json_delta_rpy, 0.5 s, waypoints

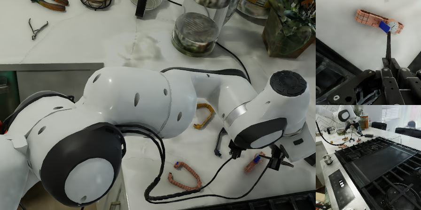R 766 -267 72, 30 -26 -92, 93 29 22, 9. Camera 75 -217 869, 56 28 -78, 64 -74 20

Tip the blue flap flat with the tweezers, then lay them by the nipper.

{"arm": {"position": {"x": 17.0, "y": -0.4, "z": 7.2}, "rotation": {"roll": -0.7, "pitch": -1.5, "yaw": -1.2}, "grip": 0.00}}
